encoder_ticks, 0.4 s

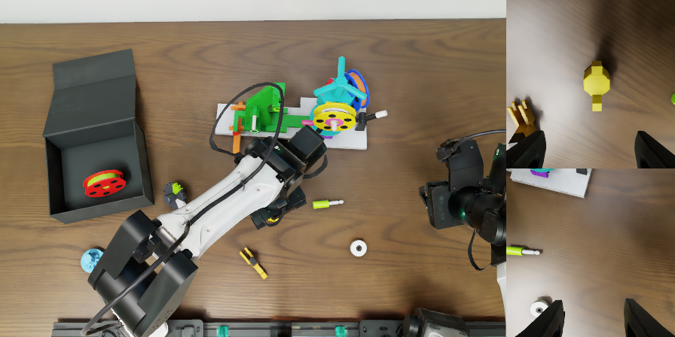R joints -11 59 55 -58 -13 -19, 247 -259 211, 49 13 -86, 20 -98 -3, 38. L joints -44 106 77 -62 2 -71, 242 15 97, -2 -2 -100, 48 -88 1, 55. Camera 42 40 915, 33 2 -94, 0 -100 -2
1925,2716,2673,1385,1896,1837,38,1544,3250,2928,1344,2067,1235,55

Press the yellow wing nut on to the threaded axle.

1887,2662,2631,1402,1868,1810,38,1533,3279,2917,1388,2049,1203,55
